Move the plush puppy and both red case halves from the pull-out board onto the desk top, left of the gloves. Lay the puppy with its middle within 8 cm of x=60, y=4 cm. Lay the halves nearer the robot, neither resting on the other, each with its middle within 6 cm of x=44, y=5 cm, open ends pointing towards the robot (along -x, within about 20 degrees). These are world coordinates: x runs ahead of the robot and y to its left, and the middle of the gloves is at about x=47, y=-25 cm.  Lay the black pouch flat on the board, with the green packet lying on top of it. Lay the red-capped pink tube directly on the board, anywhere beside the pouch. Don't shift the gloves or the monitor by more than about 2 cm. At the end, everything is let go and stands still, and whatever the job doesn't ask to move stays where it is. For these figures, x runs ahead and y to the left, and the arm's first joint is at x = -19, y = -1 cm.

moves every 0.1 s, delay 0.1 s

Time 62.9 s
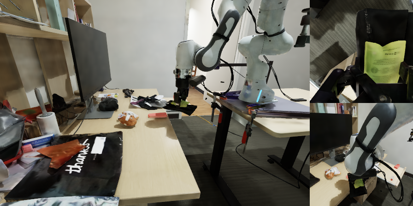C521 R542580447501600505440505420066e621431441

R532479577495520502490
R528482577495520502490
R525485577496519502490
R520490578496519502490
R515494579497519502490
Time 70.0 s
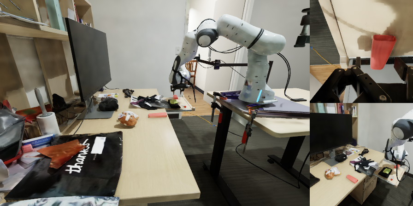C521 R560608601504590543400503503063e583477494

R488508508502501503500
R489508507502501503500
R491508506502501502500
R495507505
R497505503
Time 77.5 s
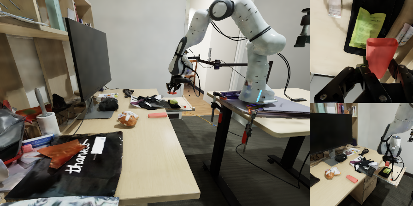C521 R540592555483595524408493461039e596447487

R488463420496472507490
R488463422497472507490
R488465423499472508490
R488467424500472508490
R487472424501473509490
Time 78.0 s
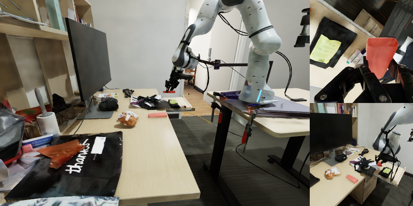C521 R530581522468594508428481433039e608434490

R487477425502473510490
R486484425504474509490
R485490425506475508490
R482499423509476506490
R480505420512476504490
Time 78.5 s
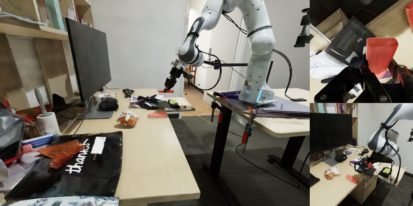C521 R522572491457590495457475413039e613431493

R477512418514476503490
R473514419514477503490
R470517421514478504490
R469520424515478504490
R469527430515478503490
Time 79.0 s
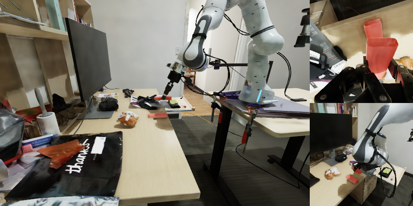C521 R515574458456590493487486402039e606434473

R469533433514479503490
R475545453510486502490
R480556473507492501490
R485558495505497501490
R486555508504500502490
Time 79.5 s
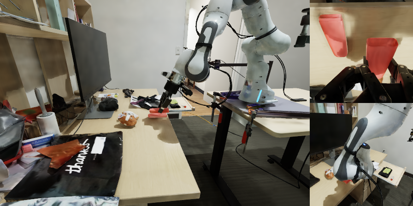C521 R509585435457590493509496400039e599444453

R488544508503500503490
R490535505502500503490
R491522503502500503490
R492513501502500503490
R493507500
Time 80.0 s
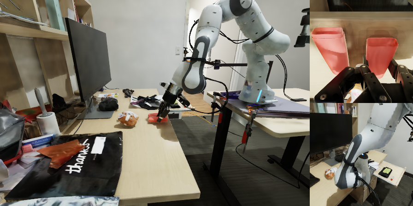C521 R508598436457590495509498400039e591455455

R494505500
R495504501502500502519
R496505502502500502519
R497505502502500502519
R498505502501500501511
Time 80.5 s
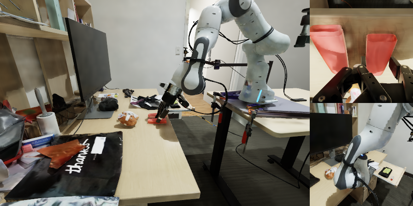C521 R506598436456589495509499400051e591456454

R499504501
hold
hold
R500498501
R501498501
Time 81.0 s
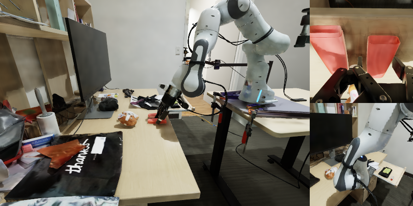C521 R506600436455589496509500400058e590458454

R502498501
R502498500
R502498500
R502498500
R501498500
R501498500
R501498500
R501498500
R501498500
R501499500
R502499500
R502499500
R502500500
R502500500
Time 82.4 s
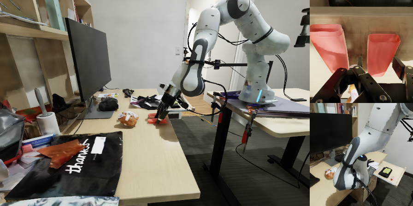C521 R505600437455589496509500400058e590458455

R503500500
R503500500
R502500500
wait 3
R500492500
R500483500
R500468500
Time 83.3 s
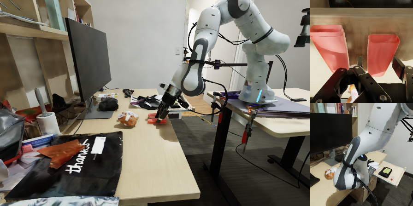C521 R506599437455589496509500400058e591456454

R501456499
R502449499
R504447498
R505453499500499499530
R506460500500499499530
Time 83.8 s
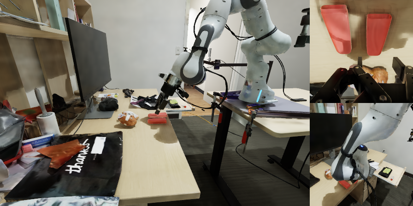C521 R504583436454589496509500400059e599446450

R506471501500500499526
R505480502500501499517
R504490502500501499507
R502497501
hold
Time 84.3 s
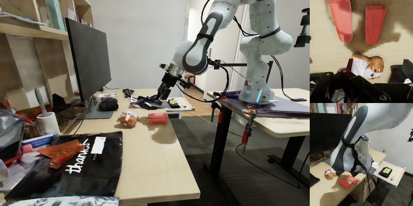C521 R506573436455589495510500401087e608438446

R500502501
R499502500
R499502500
R498501499
R498501499
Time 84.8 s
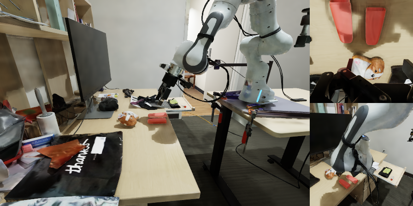C521 R506573437455589495509500400087e608438446

R498501500
R498501500
R498502500
R498502500
R498502500
R498502500
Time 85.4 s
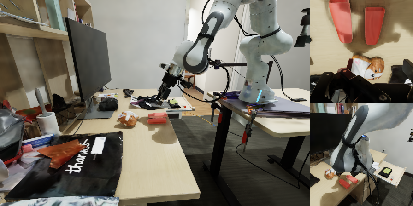C521 R506573436455589495509499400087e608438446

R498502501
R499502501
R499502501
R499501501
hold
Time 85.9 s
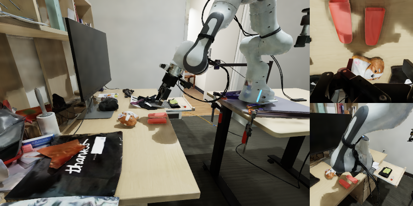C521 R506573436455589495509500400087e608438446

R498500501
R498500501
R498499500
hold
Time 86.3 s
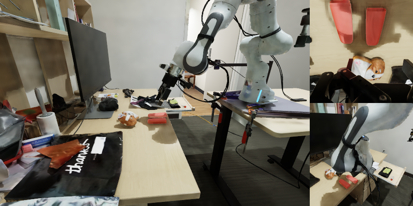C521 R506573437455589496509500400087e608438446

done
